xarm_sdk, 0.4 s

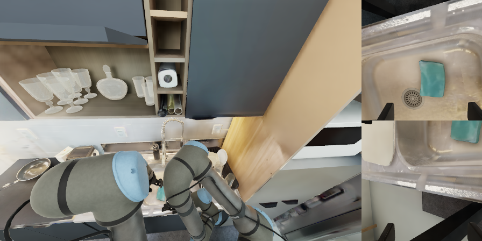R 268 45 232, 1 70 -71, -1 -71 -70, 88. L 420 133 241, -1 -17 -98, 21 96 -17, 88. Camera 27 9 1157, 79 -8 -61, -8 -100 3
right.set_servo_cartesian([267.9, 45.0, 231.7, -135.2, 0.1, -1.0])
right.set_gripper_position(849)
left.set_servo_cartesian([419.5, 132.8, 241.1, -170.2, 1.8, 168.1])
left.set_gripper_position(850)

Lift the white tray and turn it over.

finish()
